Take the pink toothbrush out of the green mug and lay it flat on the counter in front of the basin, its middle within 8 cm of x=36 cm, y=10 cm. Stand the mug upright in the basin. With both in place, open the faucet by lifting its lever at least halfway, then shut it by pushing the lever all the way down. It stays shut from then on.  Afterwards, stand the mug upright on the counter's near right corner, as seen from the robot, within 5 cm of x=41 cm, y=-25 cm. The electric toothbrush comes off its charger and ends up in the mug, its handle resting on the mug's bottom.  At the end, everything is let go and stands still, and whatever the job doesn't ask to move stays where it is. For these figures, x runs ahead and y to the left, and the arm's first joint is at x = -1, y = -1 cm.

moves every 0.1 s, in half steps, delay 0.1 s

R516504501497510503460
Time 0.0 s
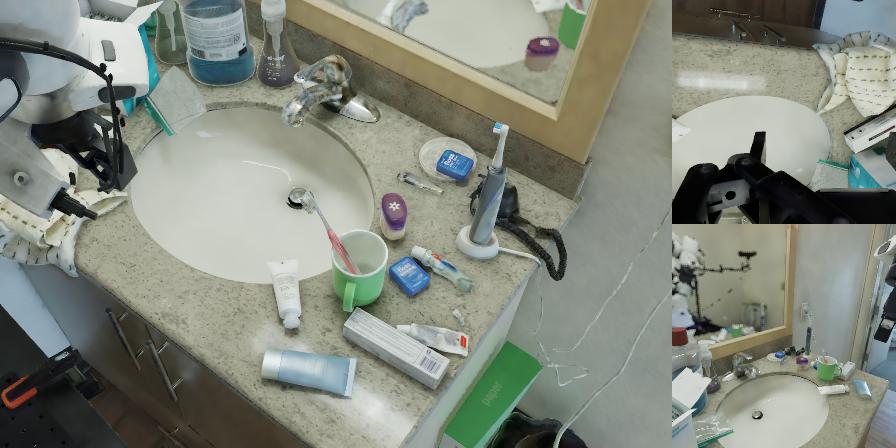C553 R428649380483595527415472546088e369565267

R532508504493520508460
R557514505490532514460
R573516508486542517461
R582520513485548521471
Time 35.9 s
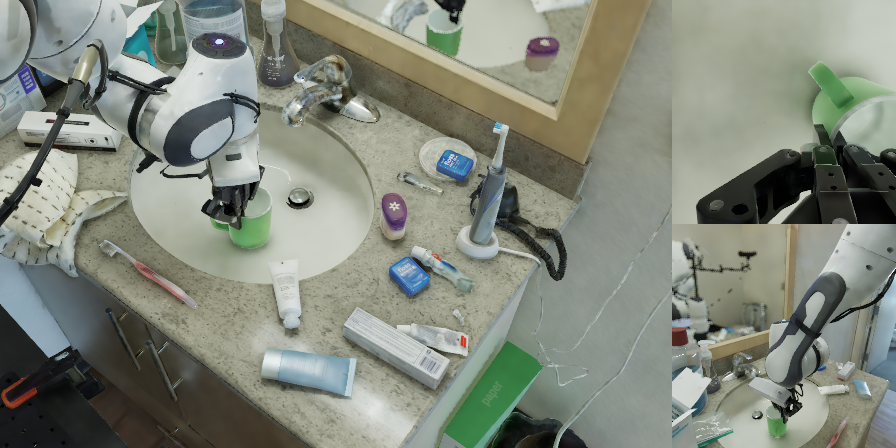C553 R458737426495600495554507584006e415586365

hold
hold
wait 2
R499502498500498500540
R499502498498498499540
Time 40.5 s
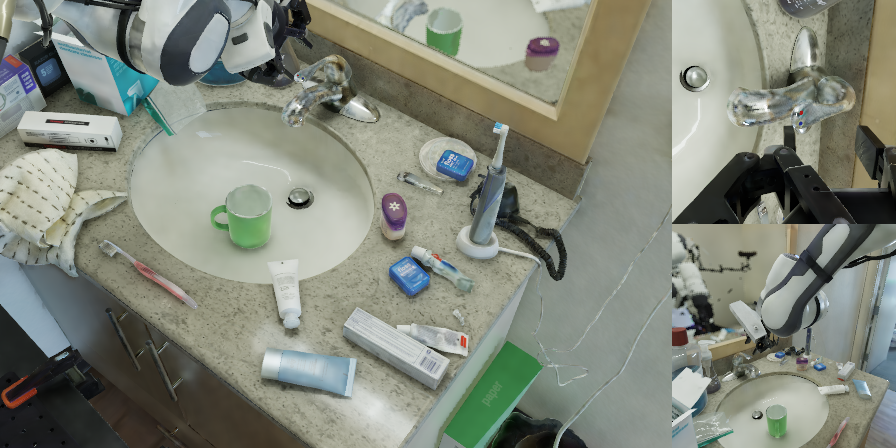C553 R484681462534584543551445566050e408573355

R495498496
R495498496
R495498496
R497498495
R497498495
R503522505
R509546513
R514566521
R522578532
R524562537
R525540535
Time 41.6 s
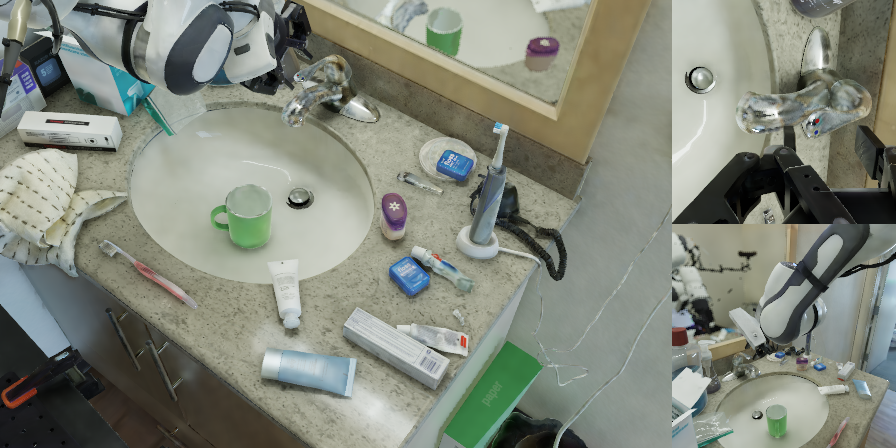C553 R485689463533585541551447568050e409575357

R528504540
R528476544
R530458547
R528456544
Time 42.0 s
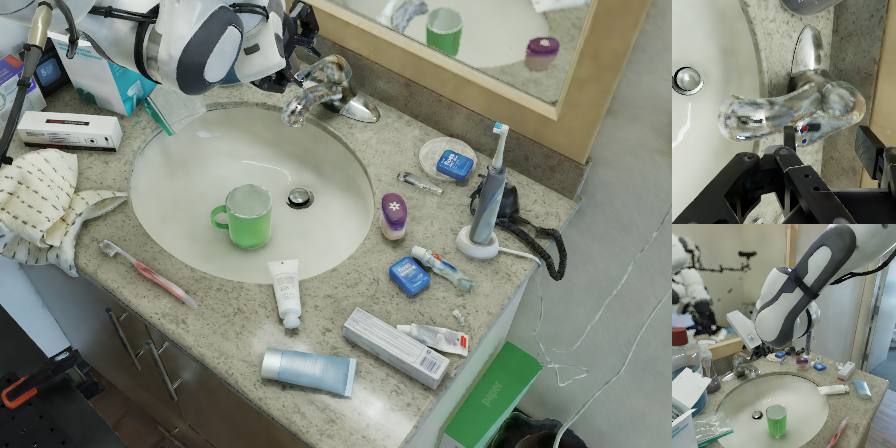C553 R488687467534584542551446567050e410578360

R524466537
R519478527
R514494517
R509502511
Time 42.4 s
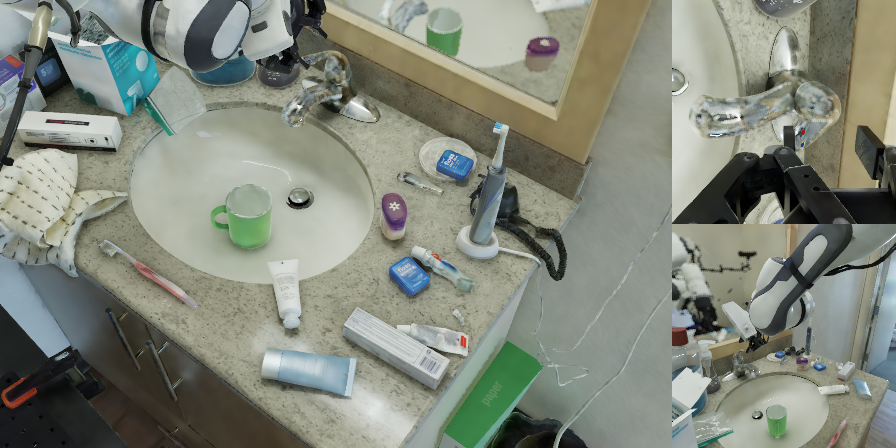C553 R490682470534584543551445566050e411578359

R507506511
R507506511
R507506511
R506506508
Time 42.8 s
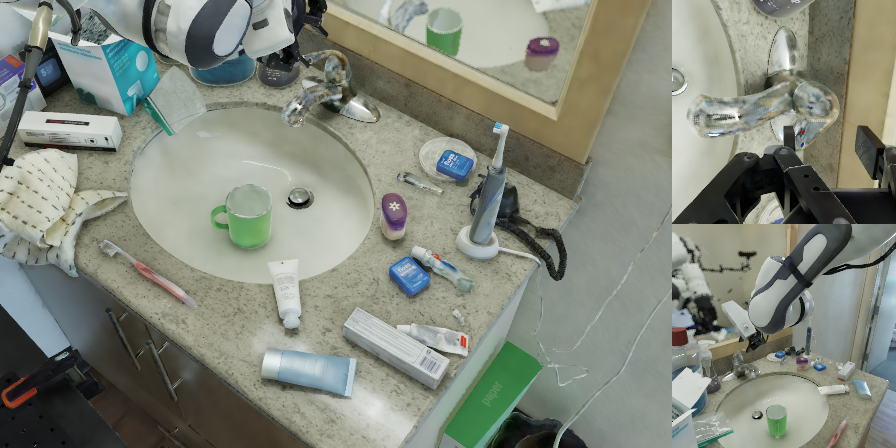C553 R491682470534584542551446566050e411578360

R504506507
R503506505
R499504504
hold
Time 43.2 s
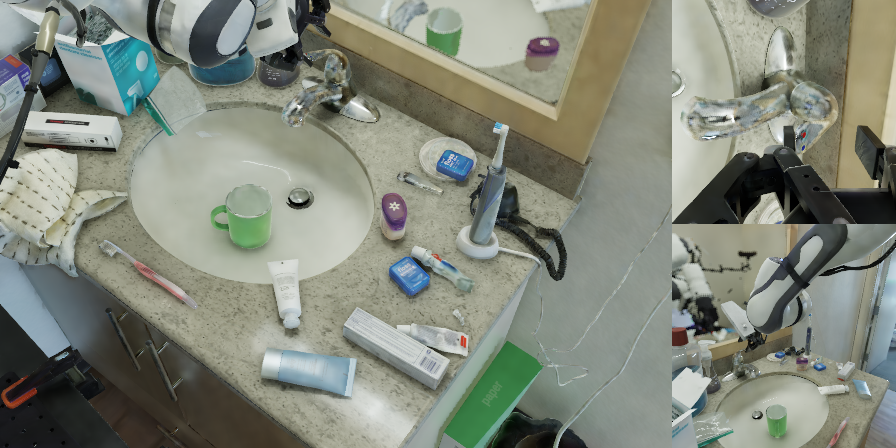C553 R491683471534584543552446566050e412579360

hold
R497498497
R497498497
R497498497
